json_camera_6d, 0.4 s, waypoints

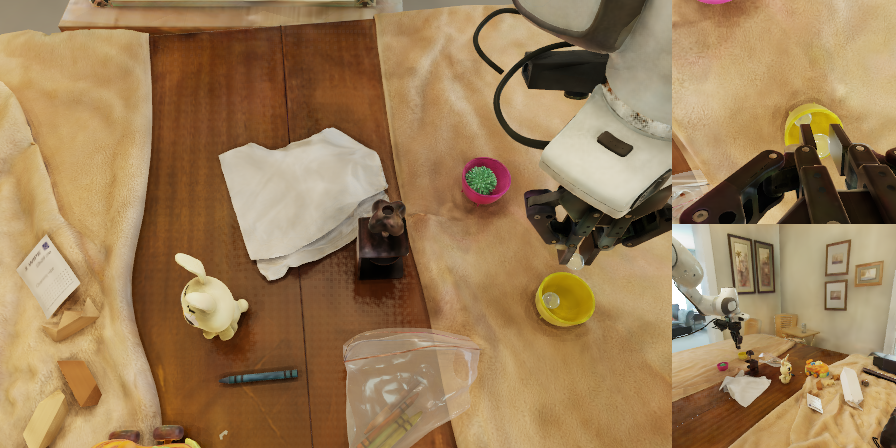R 244 27 488, 10 55 83, 99 3 -15, 18. Camera 545, 0 -45 -89
{"arm": {"position": [0.244, 0.027, 0.488], "rotation": [0.107, -0.837, 0.536, 0.989, 0.033, -0.146], "gripper": 0.018}}

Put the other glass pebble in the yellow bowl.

{"arm": {"position": [0.249, 0.046, 0.480], "rotation": [0.088, -0.835, 0.543, 0.993, 0.031, -0.114], "gripper": 0.000}}
